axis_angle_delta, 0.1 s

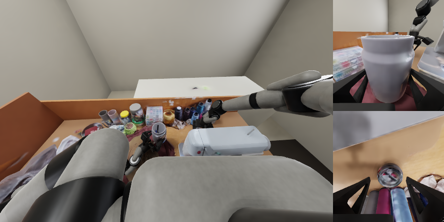R 434 -191 61, 0 0 -100, 20 98 0, 88. L 370 109 119, 70 -71 -1, -71 -70 -1, 86. Base. Camera 63 62 653, 70 -1 -72, -1 -100 0

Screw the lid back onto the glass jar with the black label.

right position: 0.0 0.0 0.0; gripper: 9.0
left position: 0.2 0.0 0.7; rotation: -0.42 -0.89 0.17 0.9; gripper: 4.6
base: 0.0 0.0 0.0
